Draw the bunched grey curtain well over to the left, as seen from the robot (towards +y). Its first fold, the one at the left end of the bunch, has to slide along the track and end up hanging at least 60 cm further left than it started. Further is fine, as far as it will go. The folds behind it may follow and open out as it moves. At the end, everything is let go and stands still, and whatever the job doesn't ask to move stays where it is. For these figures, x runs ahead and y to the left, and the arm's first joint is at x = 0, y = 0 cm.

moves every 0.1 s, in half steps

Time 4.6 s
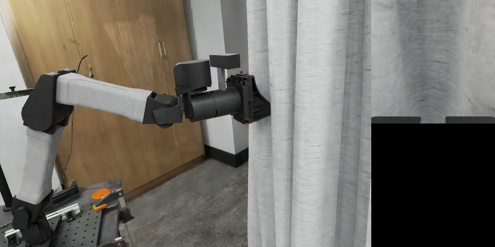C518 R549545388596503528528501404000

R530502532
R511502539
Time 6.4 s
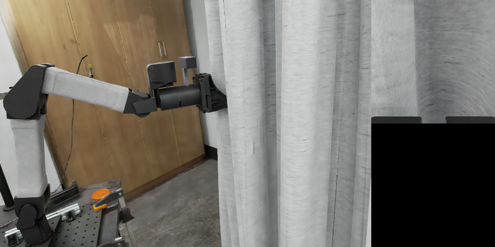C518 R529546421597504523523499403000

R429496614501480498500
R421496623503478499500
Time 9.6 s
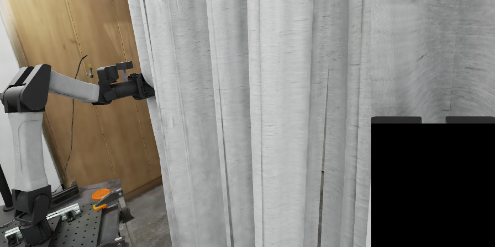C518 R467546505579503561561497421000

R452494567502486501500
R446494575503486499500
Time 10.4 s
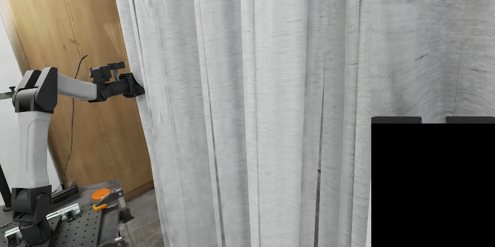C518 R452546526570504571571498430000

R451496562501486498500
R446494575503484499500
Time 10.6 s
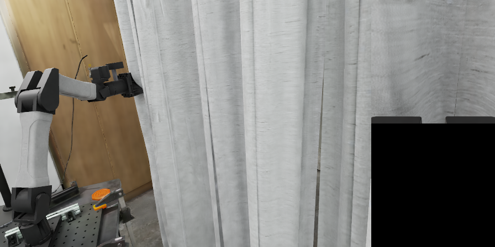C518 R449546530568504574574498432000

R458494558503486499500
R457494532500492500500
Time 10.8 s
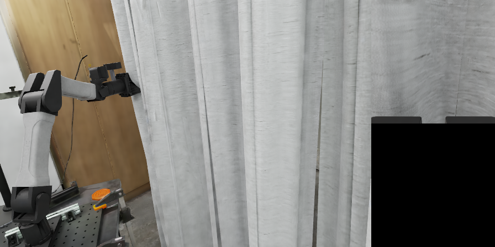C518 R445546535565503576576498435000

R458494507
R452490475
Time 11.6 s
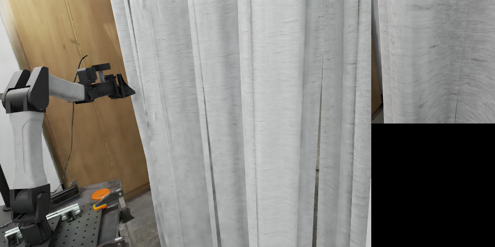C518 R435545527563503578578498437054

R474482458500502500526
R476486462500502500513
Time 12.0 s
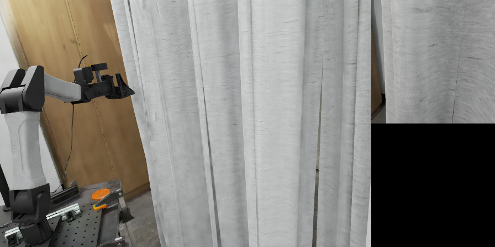C518 R433544525563504578578498437074

R481482463
R480484464
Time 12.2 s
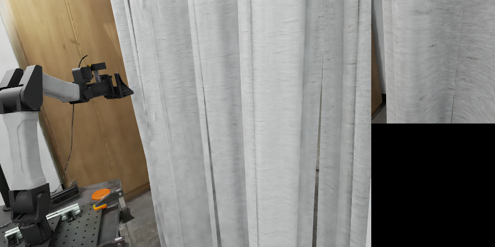C518 R432544523563504578578498437074

R484486469
R487486476
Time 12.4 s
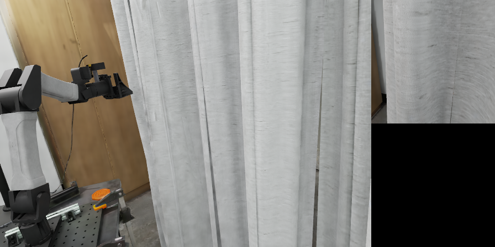C518 R432543523563504578578498437074

R487488478
R487488478
R487488478
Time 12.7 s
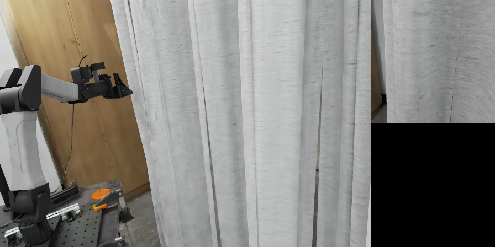C518 R432543522563504578578497437074

R487488478
R491486483
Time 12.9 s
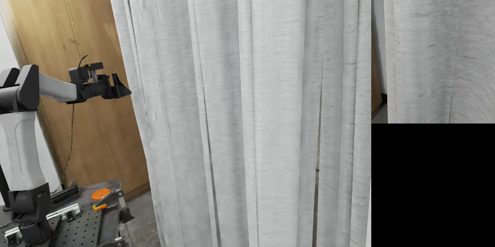C518 R431542521563503578578498437074

R496490488
R501500494
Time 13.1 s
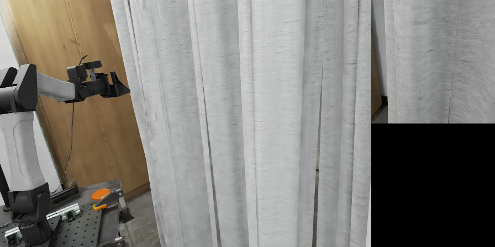C518 R430541520564502577577498437074

R501506498
R500508500
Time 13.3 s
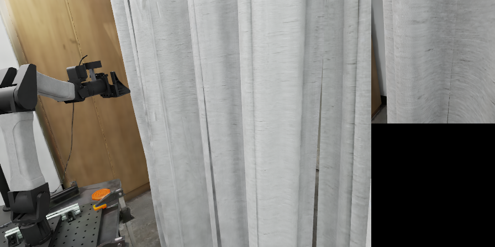C518 R430541520564503577577498436074

R499506502
R499504502
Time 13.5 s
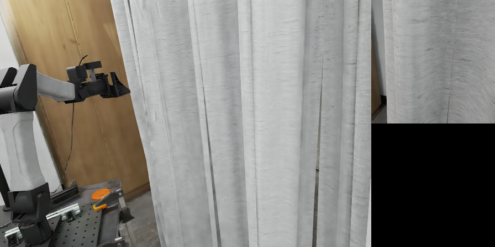C518 R430541520564503577577498436074

hold
hold
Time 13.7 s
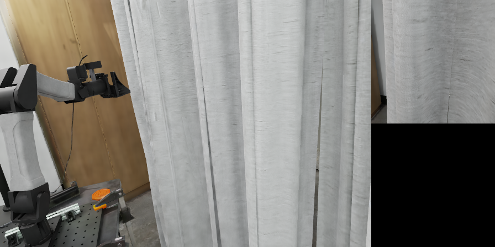C518 R430541520564503577577498436074

hold
hold
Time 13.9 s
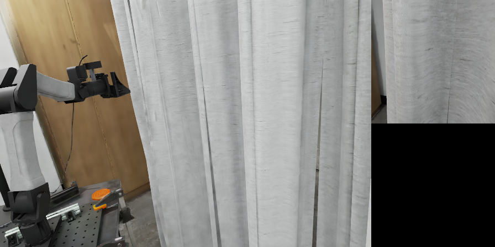C518 R430541520564503577577498436074

hold
hold
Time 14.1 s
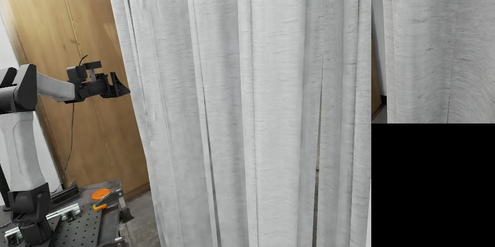C518 R430541520564503577577498436074

hold
hold
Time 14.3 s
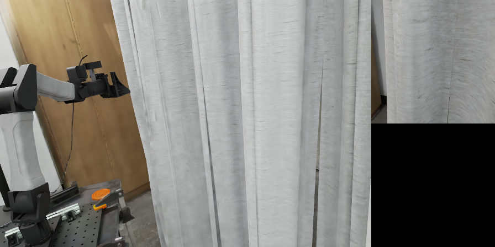C518 R430541520564503577577498436074

hold
hold
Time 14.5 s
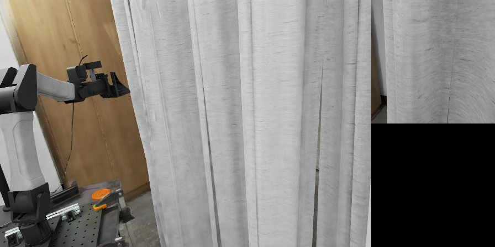C518 R430541520564503577577498436074

done
